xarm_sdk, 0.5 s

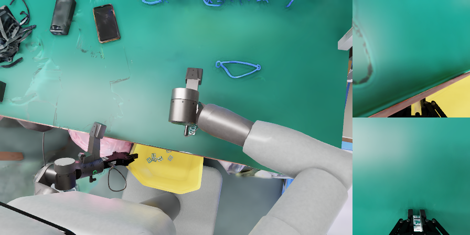R 340 -85 12, 6 0 -100, 4 -100 1, 12. L 194 118 -91, 39 -56 -73, -16 -82 55, 14. Camera 175 -166 873, 19 16 -97, 21 -97 -12
right.set_servo_cartesian([339.6, -85.4, 12.3, 179.6, -3.5, 2.4])
right.set_gripper_position(146)
left.set_servo_cartesian([193.8, 118.1, -91.4, 143.1, -24.3, 5.9])
left.set_gripper_position(174)

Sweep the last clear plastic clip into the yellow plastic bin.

right.set_servo_cartesian([267.8, -79.8, 11.1, 180.1, -3.4, -7.1])
right.set_gripper_position(156)
left.set_servo_cartesian([193.9, 118.2, -91.4, 143.1, -24.3, 5.9])
left.set_gripper_position(0)
